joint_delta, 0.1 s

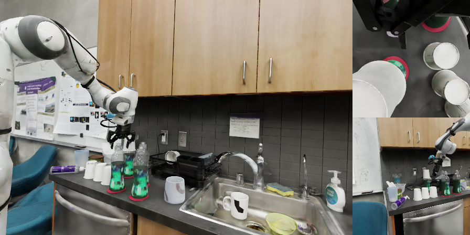R joints -17 0 23 -121 24 130 111, 580 118 319, 15 32 -94, -87 49 3, 83. Camera -163 -563 499, 91 41 0, 41 -91 4

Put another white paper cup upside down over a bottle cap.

R513495513468446526555501
